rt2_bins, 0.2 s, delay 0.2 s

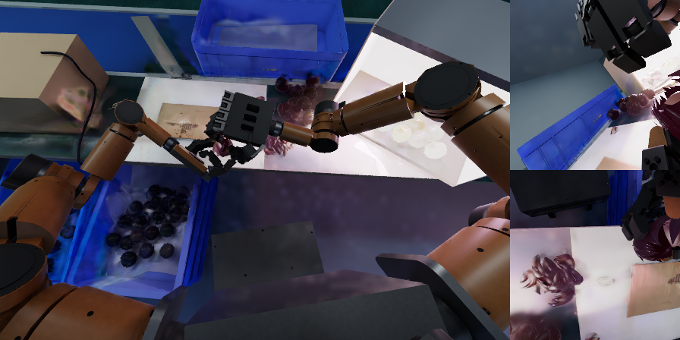R 530 113 161, 8 27 -96, -82 -52 -22, 36, tips -97 -78 145, -95 -112 145, -69 -128 147, -37 -90 42, -19 -109 35. L 558 120 86, 67 -74 -4, -73 -67 14, 44, tips -95 72 151, -111 132 146, -78 141 146, -36 90 43, -18 109 35. Base. Head 20 45. Camera 186 69 742, 37 -6 -93, -14 -99 1

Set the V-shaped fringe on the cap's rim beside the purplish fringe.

0 129 129 127 128 128 127 196 128 128 128 128 128 128 128 128 128 128 128 128 128 128 128 128 128 128 128 128 128 184 128 128 128 128 128 128 128 128 128 128 128 128 128 128 128 128 128 128 128 128
